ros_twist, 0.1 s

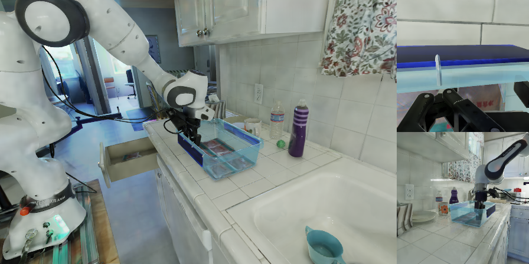R 531 31 36, -6 25 -97, 8 97 24, 72. Camera 156 -695 438, 47 79 -38, 84 -53 -7

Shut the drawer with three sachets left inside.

twist: {linear: {x: 0.056, y: -0.050, z: 0.172}, angular: {x: 0.00, y: 0.00, z: 0.00}}
gripper: {position: 0.072}
